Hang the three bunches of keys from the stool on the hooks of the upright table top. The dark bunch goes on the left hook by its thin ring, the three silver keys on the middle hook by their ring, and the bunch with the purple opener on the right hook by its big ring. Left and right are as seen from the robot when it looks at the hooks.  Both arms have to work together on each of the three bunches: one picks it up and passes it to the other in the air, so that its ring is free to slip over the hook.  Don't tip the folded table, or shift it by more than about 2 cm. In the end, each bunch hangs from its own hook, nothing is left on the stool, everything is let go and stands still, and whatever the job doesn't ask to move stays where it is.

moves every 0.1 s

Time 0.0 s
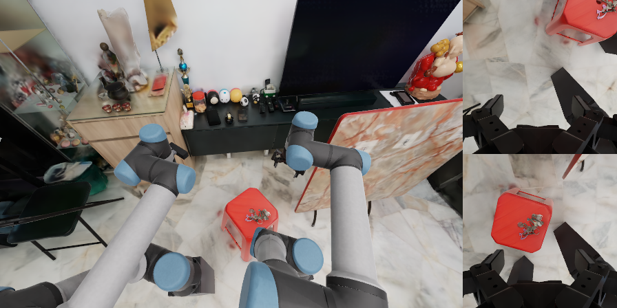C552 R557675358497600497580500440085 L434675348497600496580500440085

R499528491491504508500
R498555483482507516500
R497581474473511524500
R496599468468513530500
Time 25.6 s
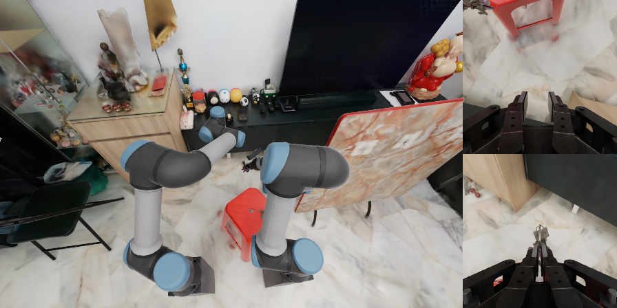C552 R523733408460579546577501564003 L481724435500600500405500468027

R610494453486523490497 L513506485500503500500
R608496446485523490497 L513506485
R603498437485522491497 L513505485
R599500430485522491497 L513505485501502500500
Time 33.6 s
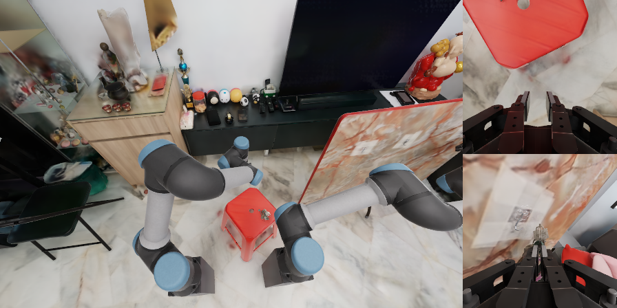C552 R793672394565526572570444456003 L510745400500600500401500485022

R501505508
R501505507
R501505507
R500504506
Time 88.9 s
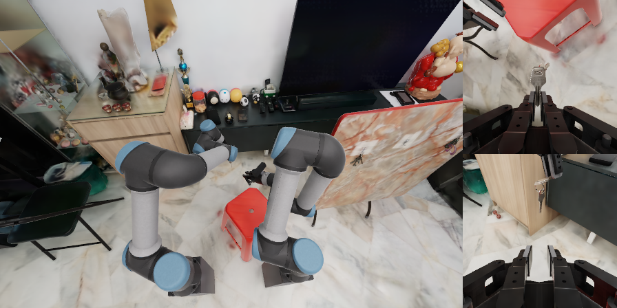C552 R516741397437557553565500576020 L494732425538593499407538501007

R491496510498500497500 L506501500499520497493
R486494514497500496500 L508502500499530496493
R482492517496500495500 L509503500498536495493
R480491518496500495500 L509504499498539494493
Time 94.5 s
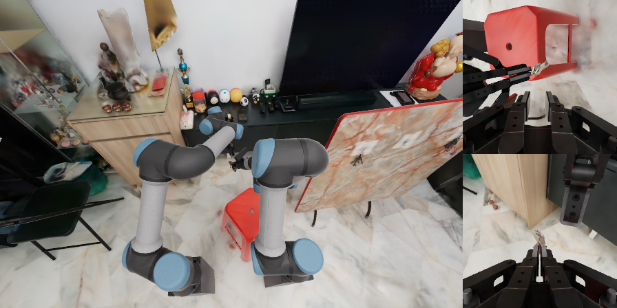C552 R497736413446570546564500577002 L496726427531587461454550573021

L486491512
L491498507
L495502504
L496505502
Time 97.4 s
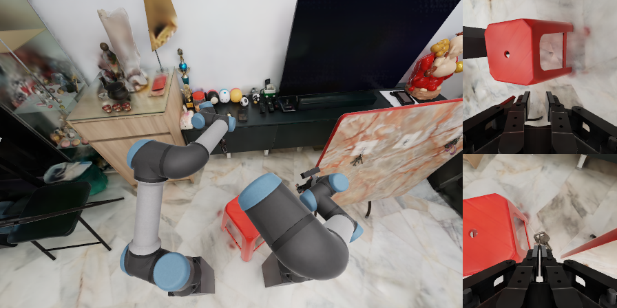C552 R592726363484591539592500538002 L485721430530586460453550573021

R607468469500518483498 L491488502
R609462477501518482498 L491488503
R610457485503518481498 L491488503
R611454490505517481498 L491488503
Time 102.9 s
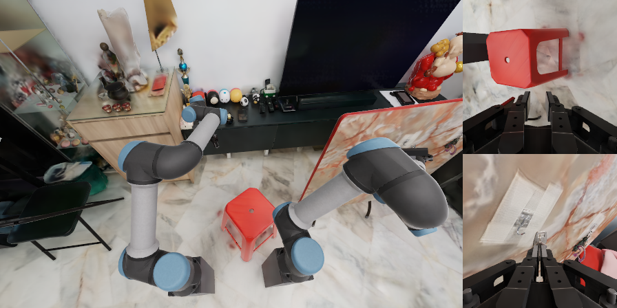C552 R716675384565526572571444456002 L473713432531587460453550573021

R503502505
R502502505
R502502505
R502502504
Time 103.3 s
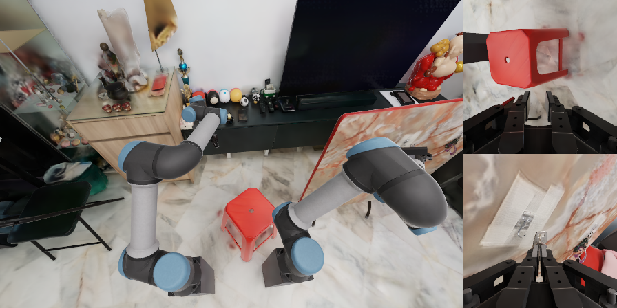C552 R716675385565526572571444456002 L473713432531587460453550573021

R503502504
R503502504
R503502504
R502502504
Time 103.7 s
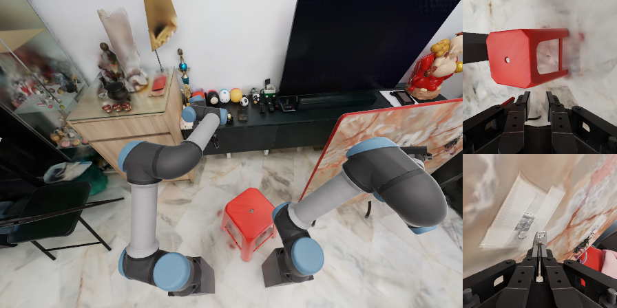C552 R716675386565526572571444456002 L473713432531587460453550573021

R502502504
R502502504
R502502503
R502502502
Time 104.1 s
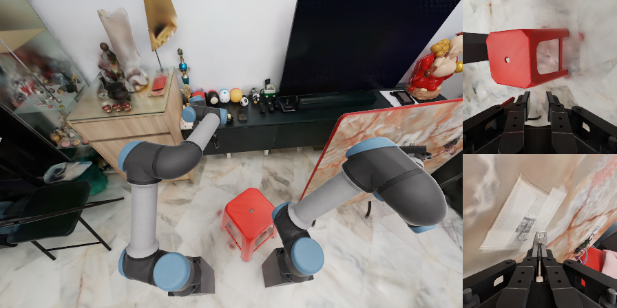C552 R716675387565526572571444456002 L473713432531587460453550573021

R502502501
R502502501
R502502501
R501502500
hold
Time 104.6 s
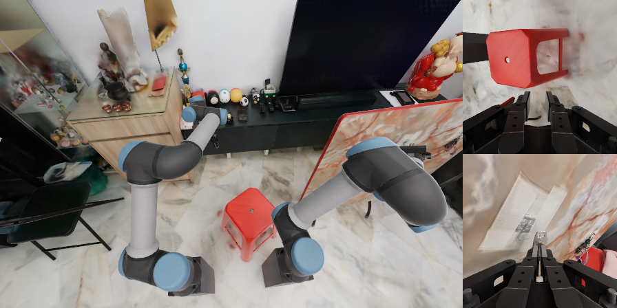C552 R717675387565526572571445456002 L473713432531587460453550573021

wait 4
R499500500
R498500501
R498501501
R497501502
R497501502
R496502503
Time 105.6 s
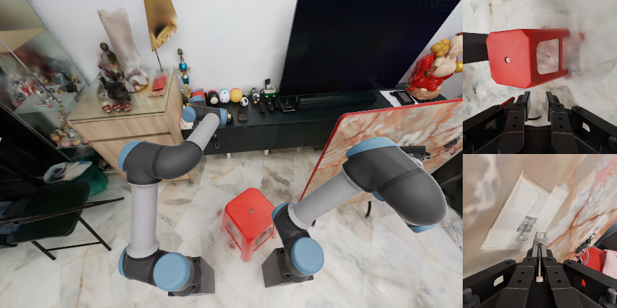C552 R716676387565526572571445456002 L473713432531587460453550573021

R496502503
R496502503
R496502503
R497502502
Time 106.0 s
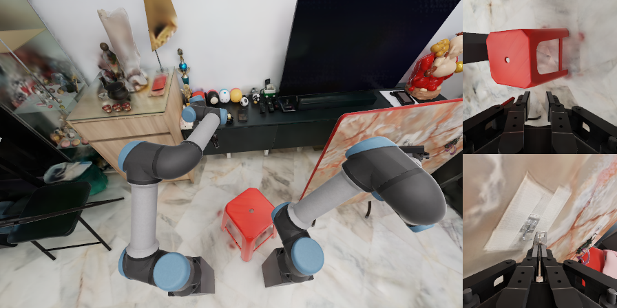C552 R716676388565526572571445456002 L473713432531587460453550573021

R497503502
R497503502
R496503503
R496503503
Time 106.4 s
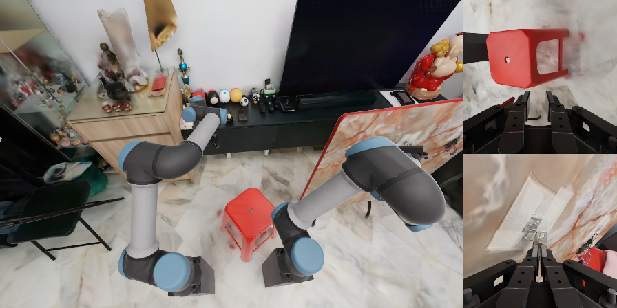C552 R715676388565526572571445456002 L473713432531587460453550573021

R496503503
R497504503
R497504503
R498504503
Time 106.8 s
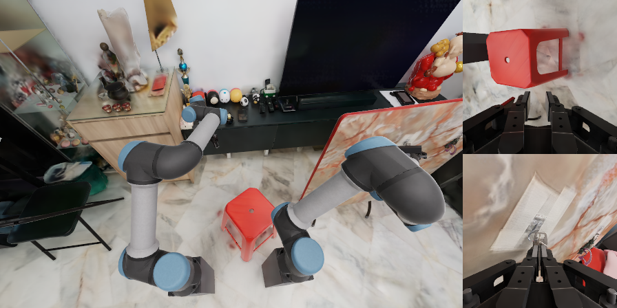C552 R714677389565526572571445456002 L473713432531587460453550573021

R498504503
R498504503
R499504503
R499504503
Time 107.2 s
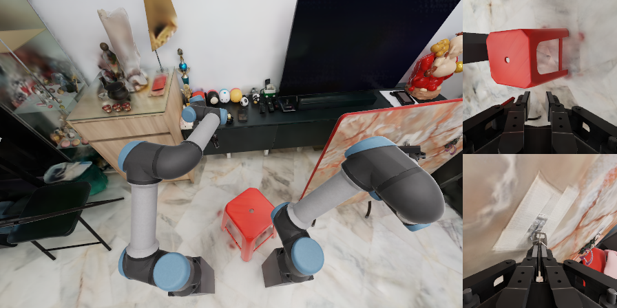C552 R714677389565526572571445456002 L473713432531587460453550573021

R499505503
R499505503
R499504503
R499504503
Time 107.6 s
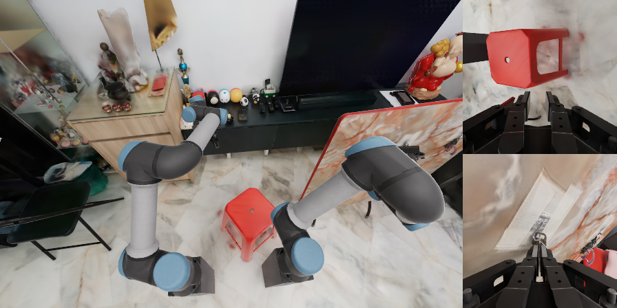C552 R714678390565526572571445456002 L473713432531587460453550573021

R499504503
R499504503
R499504503
R500503503
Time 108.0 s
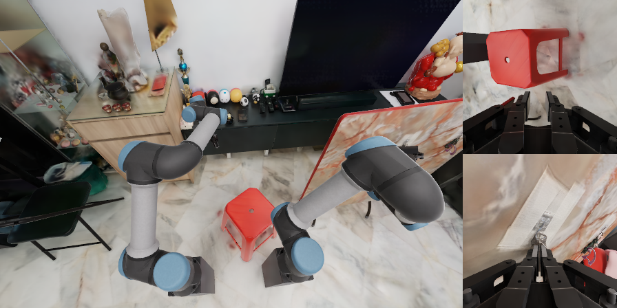C552 R714679390565526572571445456002 L473713432531587460453550573021

R500503502
R500503502
R500504502
R500503502
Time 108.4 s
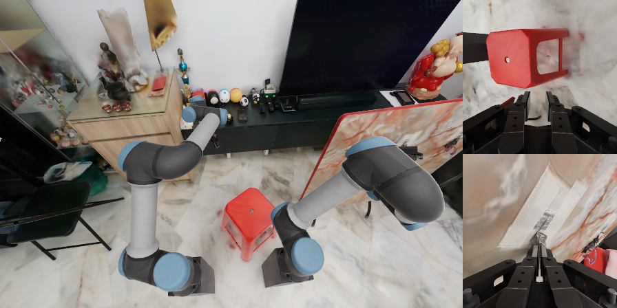C552 R714680390565526572571445456002 L473713432531587460453550573021

R500504502
R500504501
R500505501
R500500500
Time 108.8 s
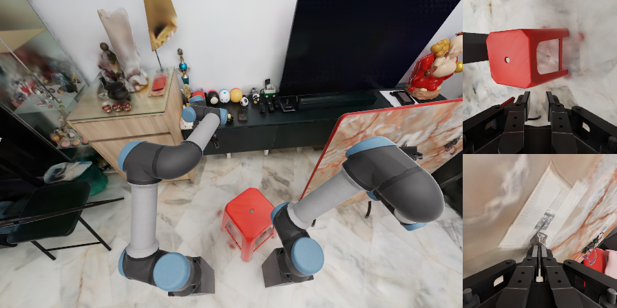C552 R714680390565525572570444456002 L473713432531587460453550573021

hold
hold
hold
hold
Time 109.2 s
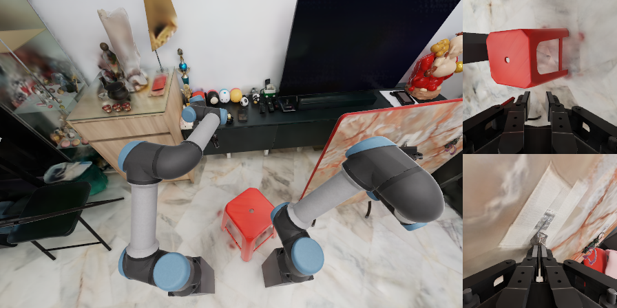C552 R714680390565525572571445456002 L473713432531587460453550573021

hold
R500500500500500500514
R501499500
R501499499500500500509
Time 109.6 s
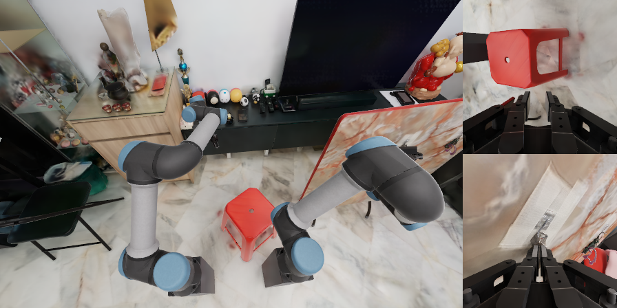C552 R714680390565526572571445456005 L473713432531587460453550573021

R501499499500500500509
R498497494500500500505
R494494489
R491494480503501502500
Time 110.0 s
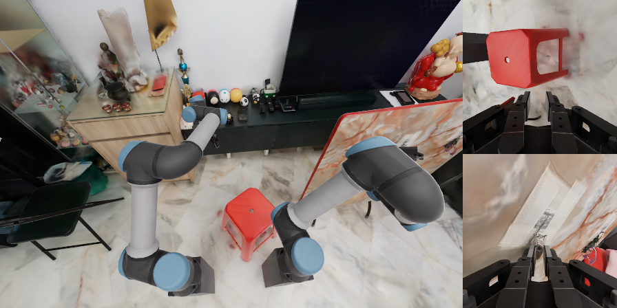C552 R713680389565526572571445456011 L473713432531587460453550573021

R489495473506502506500
R489501463513505512511
R490506455519507519511
R491510449523509524518
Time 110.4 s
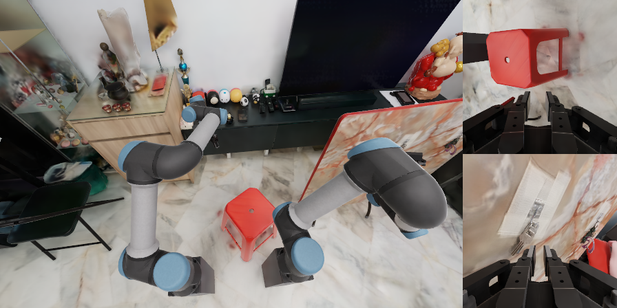C552 R711680381565526572574456449014 L473713432531587460453550573021

R492512446526510527518
R494510458521508521514
R496506471515506514508
R498503483508503508500
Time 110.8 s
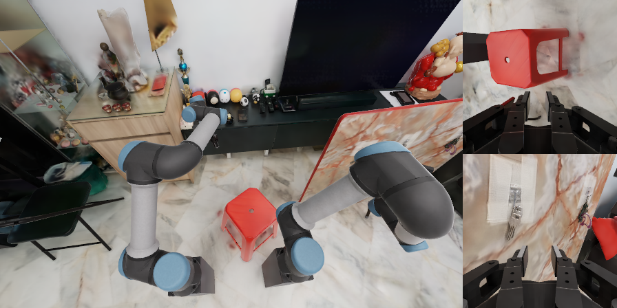C552 R710683371565526572576480439030 L473713432531587460453550573021

R499500491504502504500
R499499495
R500499497
R500499498
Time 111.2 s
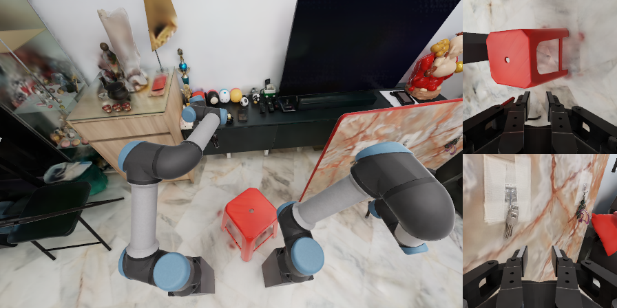C552 R710683369565526572576484437031 L473713432531587460453550573021

hold
hold
hold
hold
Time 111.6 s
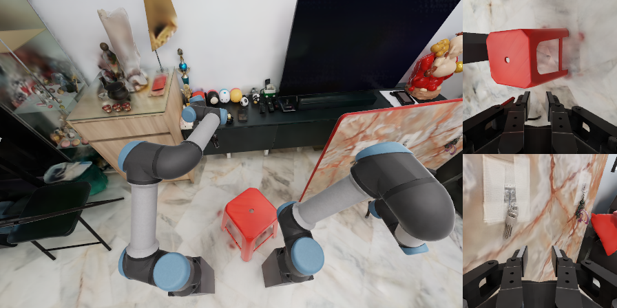C552 R710683369565526572576484437031 L473713432531587460453550573021

hold
hold
hold
hold
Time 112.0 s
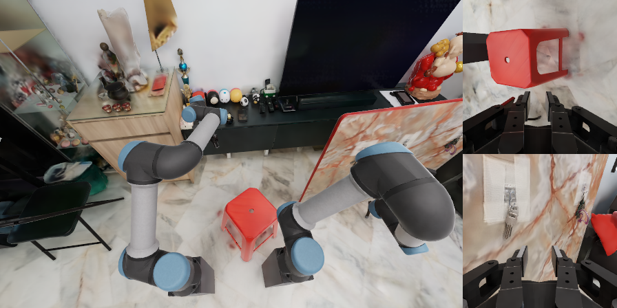C552 R710683369565526572576483437031 L473713432531587460453550573021

hold
hold
hold
hold
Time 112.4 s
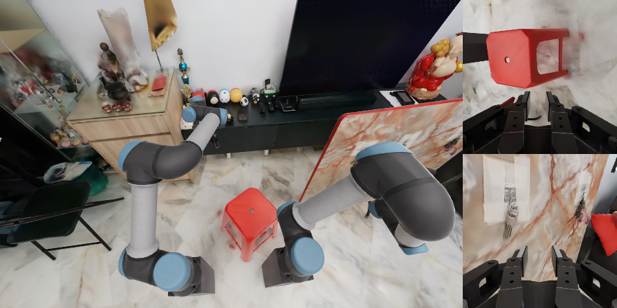C552 R710683369565526572576483437031 L473713432531587460453550573021

done
